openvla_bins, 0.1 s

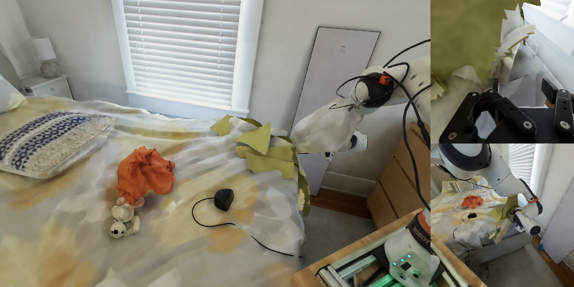R 421 10 1246, -83 4 56, 48 -48 74, 72. Camera 712, 4 -83 -56

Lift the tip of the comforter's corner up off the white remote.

126 129 127 128 128 128 210
